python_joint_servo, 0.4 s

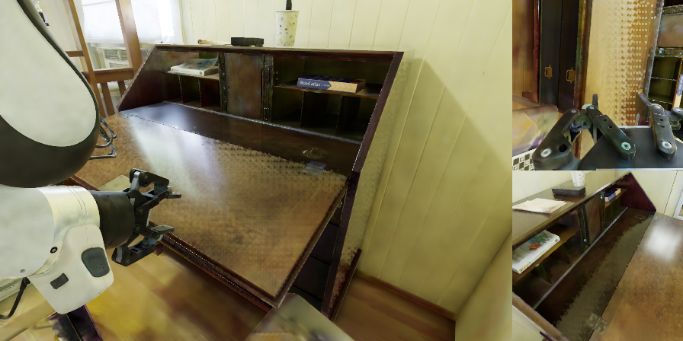R joints -88 23 -1 -142 72 116 -73, 197 -363 7, 84 18 -51, 50 10 86, 58. Camera -9 -693 285, 72 50 -47, 57 -82 1
arm.servo_j([-1.529, 0.399, -0.016, -2.472, 1.260, 2.019, -1.277])
arm.gripper.move(0.058)

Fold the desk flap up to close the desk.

arm.servo_j([-1.577, 0.354, 0.008, -2.524, 1.221, 2.050, -1.278])
